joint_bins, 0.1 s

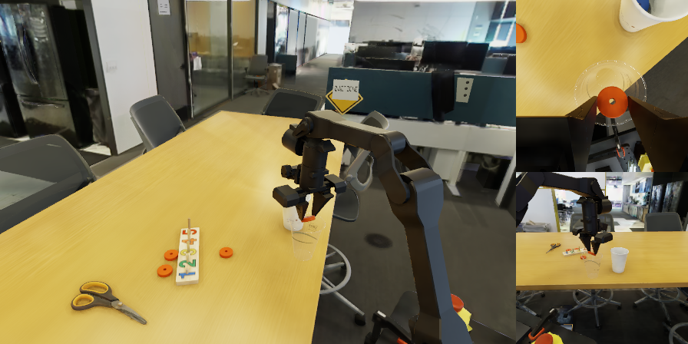R joints -20 117 113 -84 0 1, 371 -135 132, 3 -2 -100, -35 -94 1, 33. Camera 35 457 559, 59 -69 -42, -75 -66 3

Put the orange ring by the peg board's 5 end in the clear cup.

128 128 127 129 128 128 79
